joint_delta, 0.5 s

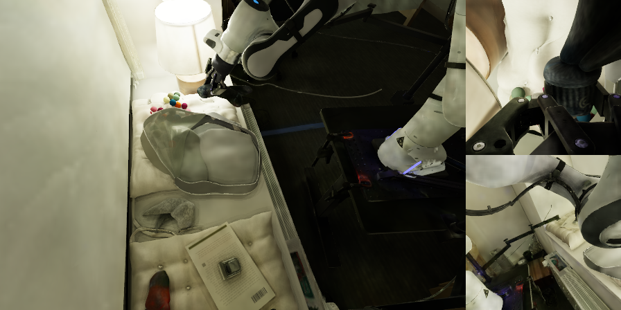R joints -37 29 16 -111 -2 167 -43, 688 -257 160, 46 -6 -89, -28 94 -21, 44. Camera 632 432 756, -3 -55 -84, -100 5 0

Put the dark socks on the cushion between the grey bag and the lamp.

R513590480531484566485460
